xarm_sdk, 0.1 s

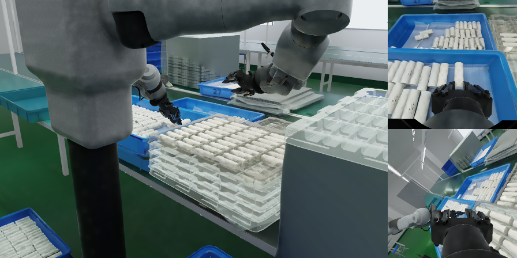R 483 -85 312, 30 91 -29, 57 -42 -71, 47. L 526 210 92, 60 3 -80, 6 -100 1, 25. Camera -456 -790 567, 69 64 -33, 68 -73 0
right.set_servo_cartesian([483.2, -85.3, 312.3, -112.3, -40.3, -3.6])
right.set_gripper_position(448)
left.set_servo_cartesian([526.4, 210.2, 91.6, 179.6, -37.2, 3.4])
left.set_gripper_position(237)

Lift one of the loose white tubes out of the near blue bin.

right.set_servo_cartesian([487.9, -67.6, 300.3, -111.2, -39.6, -4.7])
right.set_gripper_position(440)
left.set_servo_cartesian([528.0, 201.6, 132.8, 175.3, -41.7, 6.2])
left.set_gripper_position(68)
